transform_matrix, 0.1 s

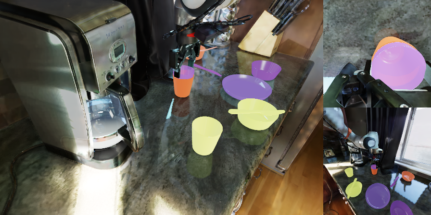R 632 -4 94, -1 -1 -100, 0 100 -1, 77. Camera 267 532 428, 52 -60 -61, -75 -67 1
matrix: -1.000 -0.002 -0.011 0.632 -0.002 1.000 -0.014 -0.004 0.011 -0.014 -1.000 0.094; gripper: 0.077

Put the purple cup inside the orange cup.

matrix: -1.000 0.001 -0.012 0.638 0.001 1.000 -0.013 -0.004 0.012 -0.013 -1.000 0.088; gripper: 0.037
